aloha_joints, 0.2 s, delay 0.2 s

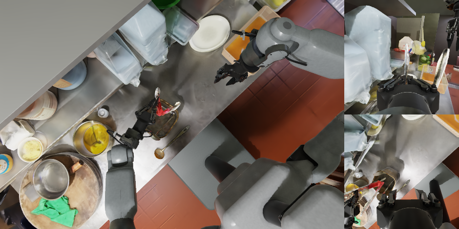R joints 96 39 -114 96 -130 -14 80, 419 -206 451, 4 35 -93, -72 -64 -27, 54. L joints 112 57 -50 -95 -118 -29 37, 556 17 385, 32 -92 -22, -93 -35 8, 7. Camera 410 66 1319, 5 -5 -100, -67 -74 0
[1.949, 1.002, -0.877, -1.664, -2.065, -0.499, 0.640, 0.08, 1.675, 0.686, -1.988, 1.675, -2.275, -0.252, 1.394, 0.60]

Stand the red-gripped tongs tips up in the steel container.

[2.106, 0.987, -0.919, -1.623, -1.975, -0.560, 0.582, 0.00, 1.675, 0.686, -1.988, 1.675, -2.275, -0.252, 1.394, 0.61]
